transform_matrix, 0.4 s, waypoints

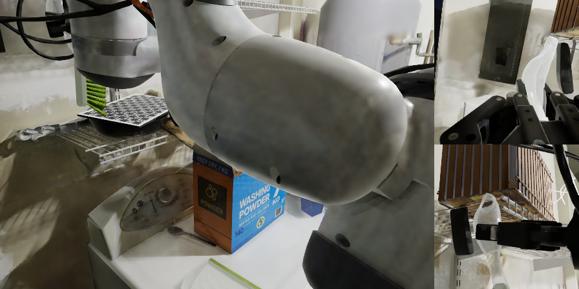R 684 259 619, 97 18 16, 15 -97 19, 20. Camera 6 513 585, 64 -68 -34, -73 -69 0
matrix: -0.187 0.149 0.971 0.684 0.161 -0.970 0.180 0.259 0.969 0.190 0.158 0.619; gripper: 0.020

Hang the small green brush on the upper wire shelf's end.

matrix: -0.190 0.145 0.971 0.682 0.169 -0.970 0.178 0.241 0.967 0.198 0.159 0.620; gripper: 0.000
